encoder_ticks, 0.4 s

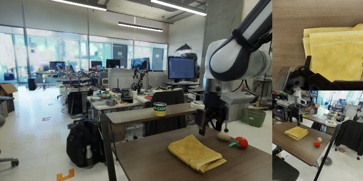R joints 6 34 -3 -114 1 148 1, 603 37 123, -1 0 -100, -3 100 0, 89. Camera 252 513 379, 90 -40 -18, -40 -92 3
2116,2434,2019,751,2062,3735,2064,89

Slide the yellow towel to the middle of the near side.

2120,2607,2025,907,2072,3754,2084,89
